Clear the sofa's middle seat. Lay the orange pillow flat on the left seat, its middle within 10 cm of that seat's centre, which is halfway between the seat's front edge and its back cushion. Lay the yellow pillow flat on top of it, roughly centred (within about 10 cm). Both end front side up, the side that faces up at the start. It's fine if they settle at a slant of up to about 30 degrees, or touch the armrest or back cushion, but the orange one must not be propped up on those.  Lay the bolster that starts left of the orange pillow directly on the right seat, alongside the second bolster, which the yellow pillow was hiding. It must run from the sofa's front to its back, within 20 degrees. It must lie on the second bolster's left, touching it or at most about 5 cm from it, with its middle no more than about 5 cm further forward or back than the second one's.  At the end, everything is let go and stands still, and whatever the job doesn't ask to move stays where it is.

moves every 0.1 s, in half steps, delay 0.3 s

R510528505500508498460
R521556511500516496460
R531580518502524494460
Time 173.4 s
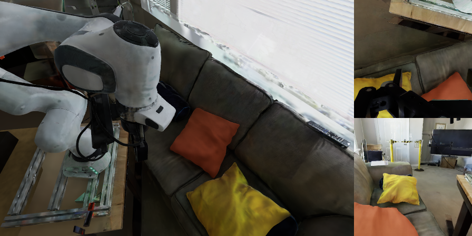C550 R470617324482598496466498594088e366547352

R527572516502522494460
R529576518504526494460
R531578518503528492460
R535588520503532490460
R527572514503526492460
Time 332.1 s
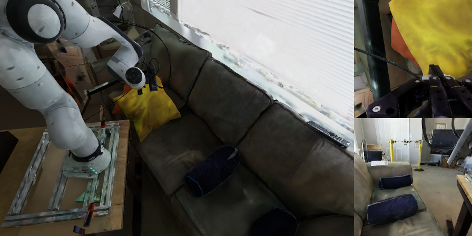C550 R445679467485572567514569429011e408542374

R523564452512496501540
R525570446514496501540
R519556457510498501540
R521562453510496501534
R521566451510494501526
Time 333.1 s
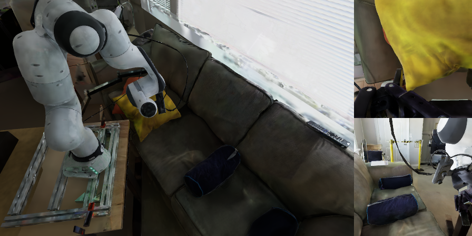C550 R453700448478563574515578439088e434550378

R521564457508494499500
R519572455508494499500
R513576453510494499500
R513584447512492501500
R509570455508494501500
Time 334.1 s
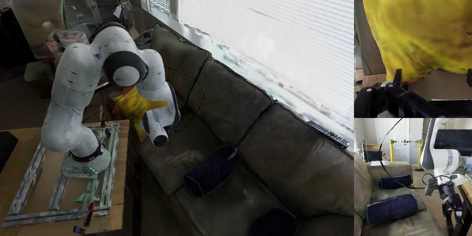C550 R458722433471552580515585450088e462571374

R482586463510498501500
R475594462510498501500
R480578465508498501500
R476584464508500499500
R474588464508500499500
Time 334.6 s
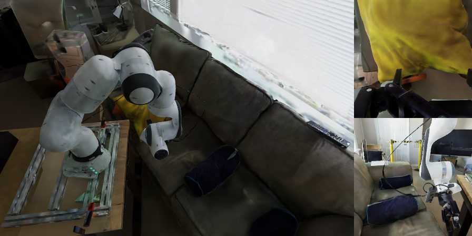C550 R456735428470546584514589456088e472586371

R467596462510500499500
R474580468508500499500
R470584468506500500500
R466588466506500500500
R468580468506500500500
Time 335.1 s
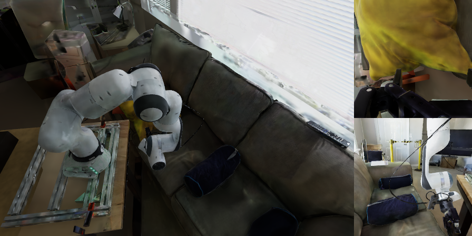C550 R452748424470540587511592462088e479602368

R466580470
R468574470504500500500
R470566472
R478550473
R480542475500498498500
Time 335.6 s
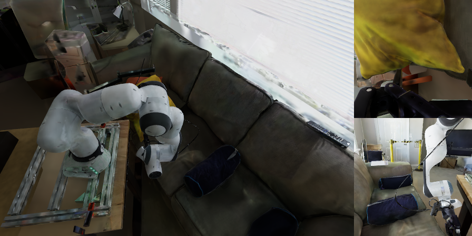C550 R447760422472535589509594466088e482617365

R480536475
R480532475
R480532475500498496500
R480530475
R480530473
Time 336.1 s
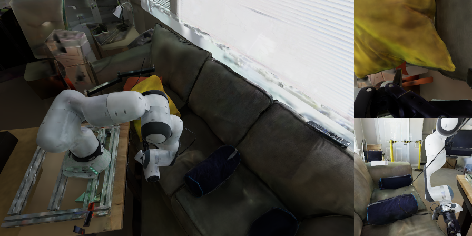C550 R445766421472534590508594467088e482626363

R478530473
R480526473
R484520475
R486516475
R488512475
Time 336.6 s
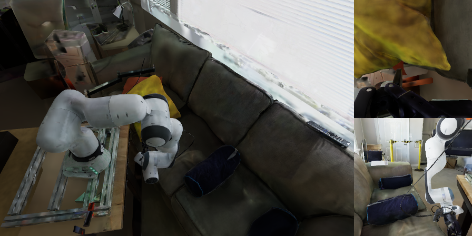C550 R443770421473533591508594468088e481630362

R488512475
R486510475
R486510477
R489506485
R492502495
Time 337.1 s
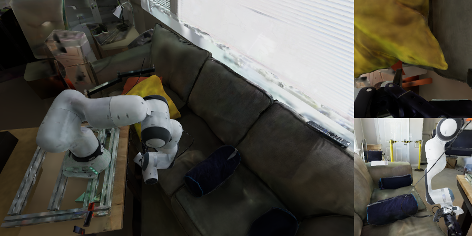C550 R443771420473533590509594468088e481631362

R496498500
R498498502
R498498502
hold
hold
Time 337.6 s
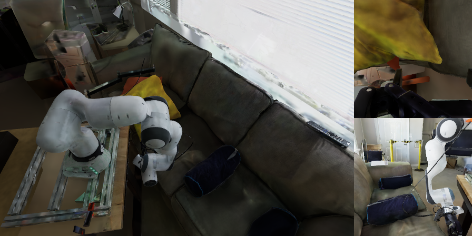C550 R441772417473534590510594467088e481632362

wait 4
R504498500
R504498500
R501506514502504502500
R498514530
R495524542504506504500
R494534555504506504500
R492542559504508504500
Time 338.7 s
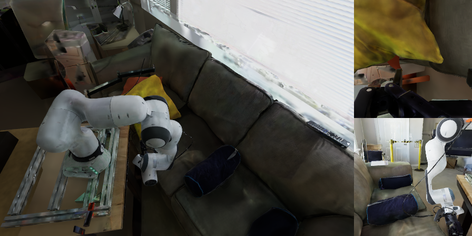C550 R441772418472533590510594468088e481633363

R492548561502508504500
R492546561502508504500
R494542563500508504500
R494538563498508502500
R494534563496508502500
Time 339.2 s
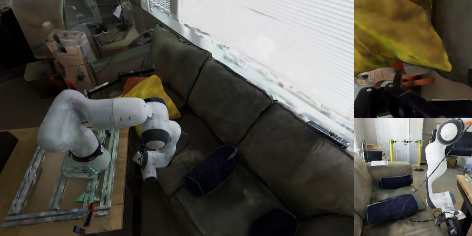C550 R439774427472529592509596472088e480637365

R492532563494506502500e487526541
R492530561494504500500e487522545
R497516550498504504500
R503502542503504510500
R516486523507506516500
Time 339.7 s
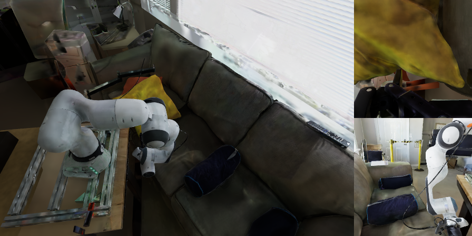C550 R437776438474527593507596474088e479641369

R524472506511508519500
R528462494516506523500
R529454486518504525500e503502478
R531450484520504525500e504500476
R533450480518504525500
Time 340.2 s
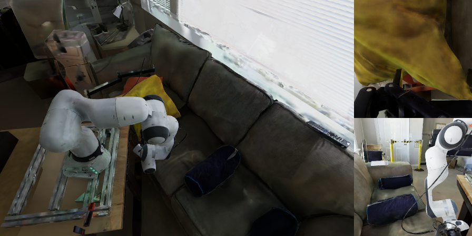C550 R438773442472521594501598479088e478641372

R525466486511504517500
R517482491507504512500
R512492495503502508500
R508498495502502506500
R506500498
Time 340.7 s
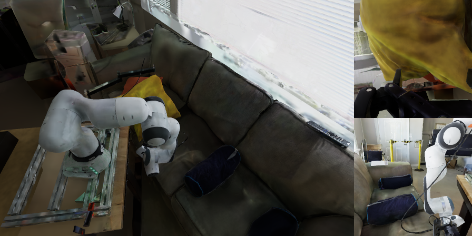C550 R442765440472508596490599488088e479641370

R508502495
R508502495
R506502498
R502502500
hold
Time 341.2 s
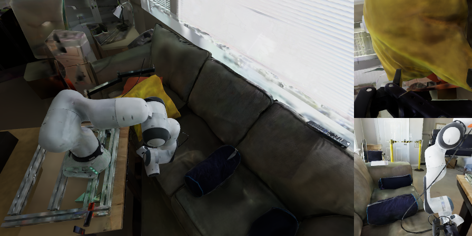C550 R442764440472507596488599489088e479641369

R496504504
R496504504
R498502504
R500502504
hold
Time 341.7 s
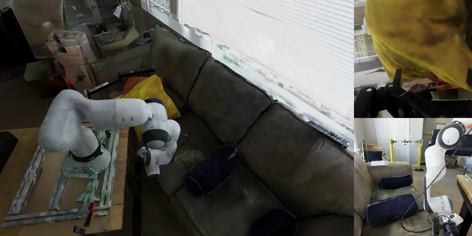C550 R443764439473507596487599489088e479641368

hold
hold
hold
hold
R497506480496498496500
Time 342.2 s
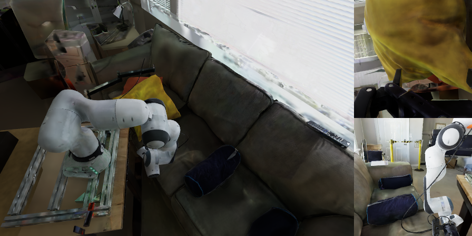C550 R443764440472506596488599490088e479642367

R498512462491498491500
R496518444487496487500
R496522432485496483500
R488528437483494479500
R480534445480494477500
R474540464480492477500
R468544478480494477500
R468546498481494479500
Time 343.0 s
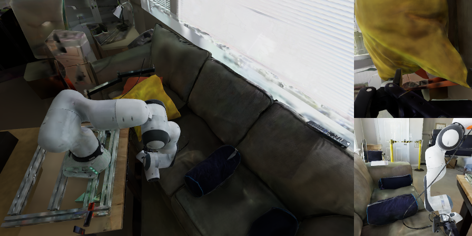C550 R441770430471515595495598483088e479642367

R467548516483496481500
R468538538485496485500
R469528552489498489500
R476520560491498491500
R480516561491500493500e488500559
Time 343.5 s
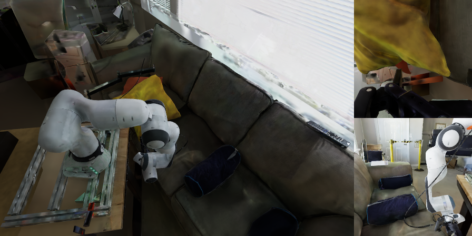C550 R436777430470525592504597476088e478642369

R484518561491500493500e486500559
R484518559492500495500
R487506547498500498500
R494492534502500504500
R503474516509504511500
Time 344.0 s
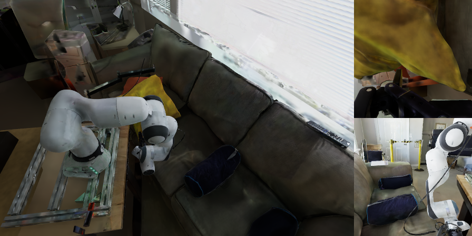C550 R433777442470526592506597475088e477643375

R508458505513506517500
R510446497517504521500e504492494
R513438489520504523500e505492490
R511454489513502517500
R507470489507502510500
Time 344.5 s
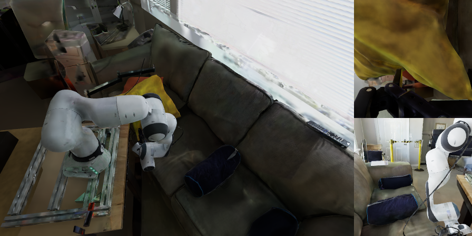C550 R432773446469518593500598481088e476643377

R503482492
R502486494
R500488494
R500488494
R500490494
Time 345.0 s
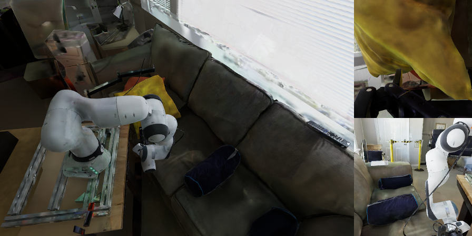C550 R434769446470511595493599486088e477643376

R500492494
R500492494
R500494496
R498496498
hold
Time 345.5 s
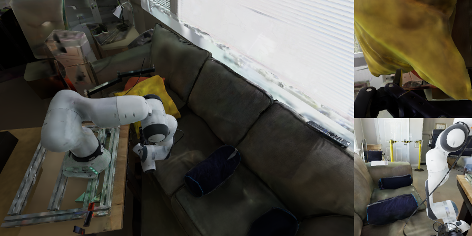C550 R434768445470510595492599487088e477643376

hold
hold
R498504500
R498504500
R498504500
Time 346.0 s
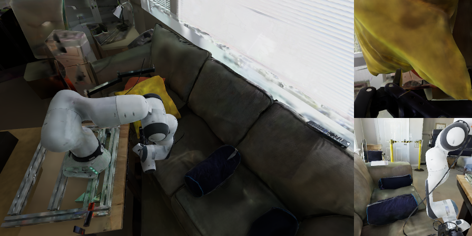C550 R434767445469511595492599486088e477642376

R498504500
R498504500
R498504500
R498504500
R500504500
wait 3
R504494498502500506468
R508486495503502512468
R512478493505504518470
R516472493507504522480
R520468493508506524489
R521466491508506524500
R523464488508508524500
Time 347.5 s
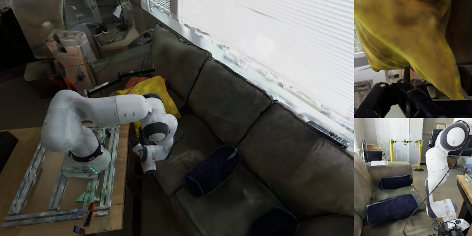C550 R433765444468508595486598487058e477642375

R523462488508508524500
R525462486508510524500e507496478
R525462486508510524500e505496480
R521470491507508516500
R516480495505506510500
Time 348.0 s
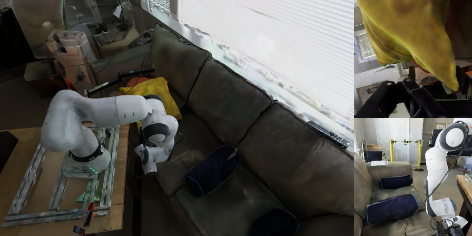C550 R435761442469501595472596490056e477642374

R512486497502504506500
R510488499
R510488497
R510488499
R510490497
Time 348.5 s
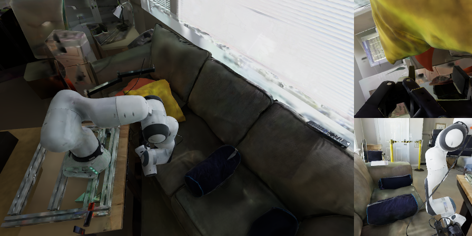C550 R437759441471498596466594492056e478642373

R508492497
R506494498
R502496500
hold
R498500504
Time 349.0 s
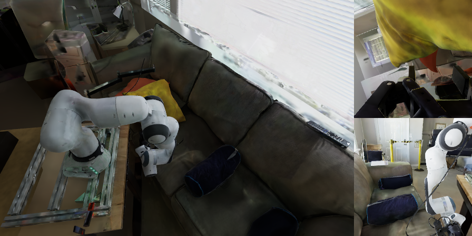C550 R438757441472497596465594493056e478642372

R498500506
R498502504
hold
hold
hold
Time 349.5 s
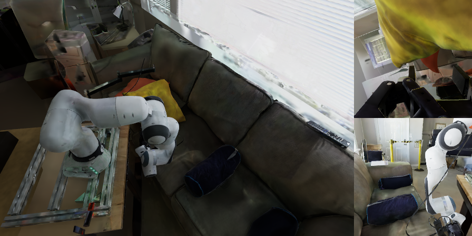C550 R438757441473496596465593494056e478641372

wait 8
R508504471495502492532
R516502443493504486532
R525504420489508479530
R530502408484510473521
R524496432489510479512
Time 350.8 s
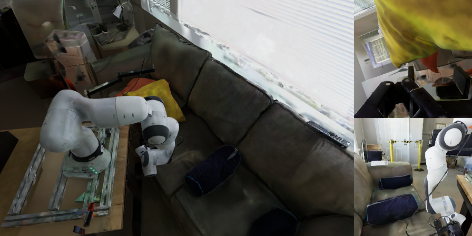C550 R438758439473498596467594492067e478640371

R522502444486510475500
R519510459484510473500
R514510471486508477500
R515514477484510475500
R517518481484512475500
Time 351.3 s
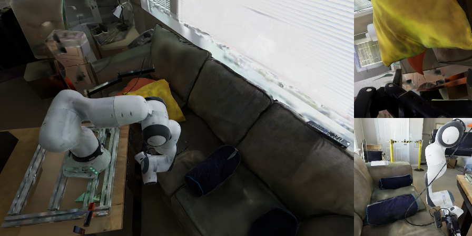C550 R442761426476509597480597486088e480637367

R517520483484512475500
R513512487489510481500
R513510487489510485500
R513510489489510485500
R515512489489510483500
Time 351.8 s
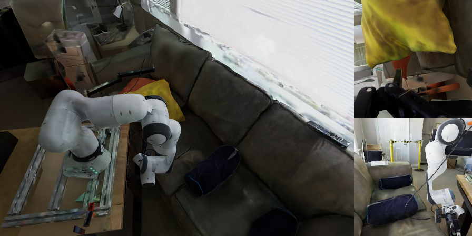C550 R444765422480520596492597479088e480634367

R513514491489508483500
R513514491489508483500
R512510493491508487500
R510504495493508490500
R508500497493506492500
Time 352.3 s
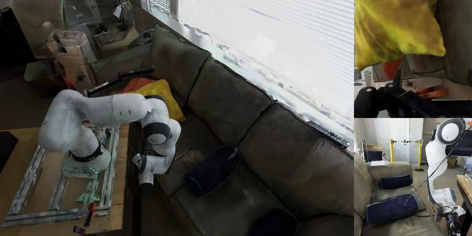C550 R445768421484526595499597474088e480634367

R508498499496506494500
R508498499496506496500
R508496499496506496500
R506496500496504496500
R504496500
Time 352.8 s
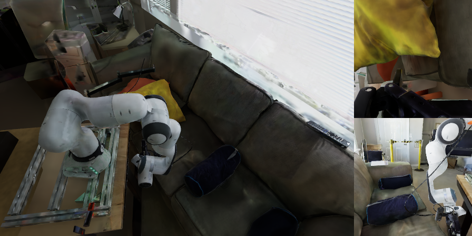C550 R445769420486528595502596472088e480633367

R502496502
hold
hold
R498502504
R498504502
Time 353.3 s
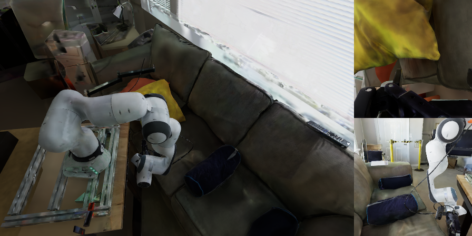C550 R446768420488530595503595470088e481632367

R498504502
R498504500
hold
hold
hold
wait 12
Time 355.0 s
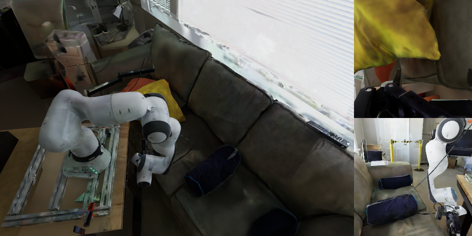C550 R446768420488530595503595470088e481632367

hold
R504500506505504514500
R507502510510508525500
R507502516514512535500
R507502520519514541500
R505500522521514545500
R506500524521514547500
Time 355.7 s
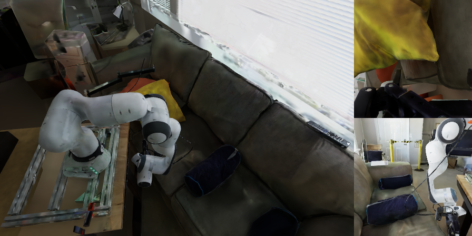C550 R447770421489528595495596471088e480634367

R506498528523516547500
R508498532523516545500
R505496544521512539500
R504496554518510533500
R502494560515506521500
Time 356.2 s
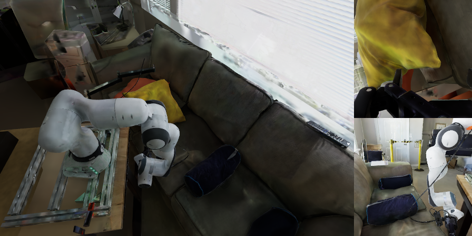C550 R448772425492518598468593481088e479642365

R502492558513502513500
R503494548509502507500
R504496530504500506500
R502500524
R501502522
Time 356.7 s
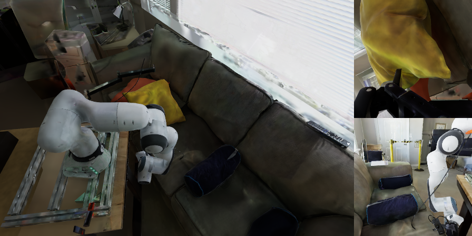C550 R448772435495510599456589489088e477647365

R500502524
R498504526
R498504526
R498504526e494504528
R497504522e494502530
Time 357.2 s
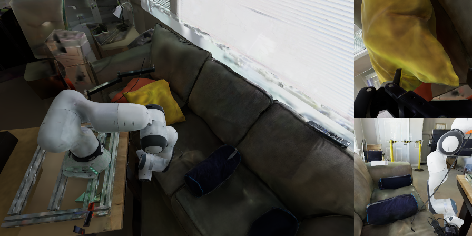C550 R448771439495509599456589490088e477648366

R497502516
R497500512
R498498506
R502496502
R502496502
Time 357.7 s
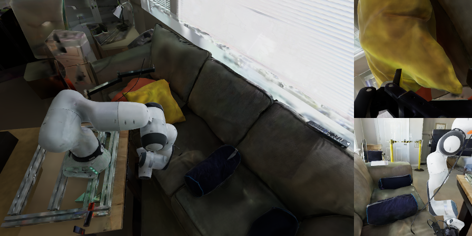C550 R448773442495510599456589489088e476648368

R502496500
R500496500
hold
hold
hold
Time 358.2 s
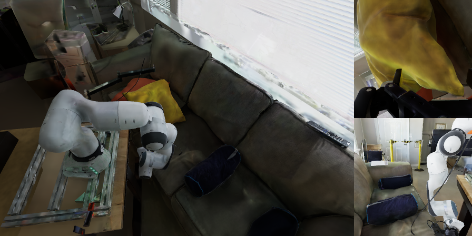C550 R448772442495509599454588489088e476648369

hold
hold
hold
hold
R500500500500500500460
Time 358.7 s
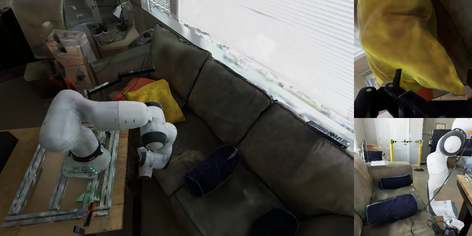C550 R448772442494509599454588489088e476648370

R500500500500500500460
R500500500500500500460
R500500500500500500460
R500500500500500500460
R500500500500500500460
R500498500502500500460
